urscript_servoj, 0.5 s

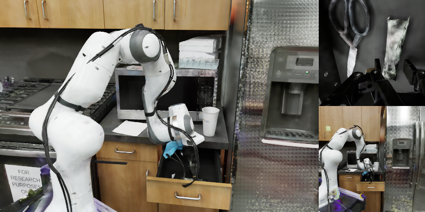R joints -1 37 -11 -124 -39 161 88, 532 -142 -108, 1 -32 -95, 88 45 -14, 40. Camera -383 -598 608, 76 55 -35, 59 -81 0
servoj([-0.0246, 0.6500, -0.1863, -2.1637, -0.6735, 2.8169, 1.5376])
rq_move(139)

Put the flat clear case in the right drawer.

servoj([0.1008, 0.4127, -0.2751, -2.2747, -0.7584, 2.7080, 1.6178])
rq_move(141)
